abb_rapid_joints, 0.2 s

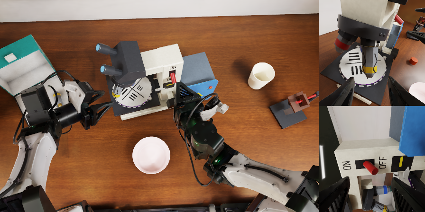R joints 45 83 26 48 29 97, 334 -33 208, 96 27 -11, -12 3 -99, 57. L joints 16 81 41 -9 64 37, 330 182 181, 51 -80 -31, -80 -57 16, 46. Camera 24 44 888, 37 -3 -93, -4 -100 1
T_ROB_R: MoveAbsJ [44.8,82.8,26.2,48.3,29.0,96.9], vmax, fine, tool0;
T_ROB_R: g_MoveTo 57.0;
T_ROB_L: MoveAbsJ [16.3,80.8,40.5,-8.6,64.2,36.8], vmax, fine, tool0;
T_ROB_L: g_MoveTo 45.9;

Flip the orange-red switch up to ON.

T_ROB_R: MoveAbsJ [46.8,86.9,25.2,54.0,33.8,94.2], vmax, fine, tool0;
T_ROB_R: g_MoveTo 58.1;
T_ROB_L: MoveAbsJ [16.6,81.4,41.4,-8.9,65.9,37.5], vmax, fine, tool0;
T_ROB_L: g_MoveTo 46.0;
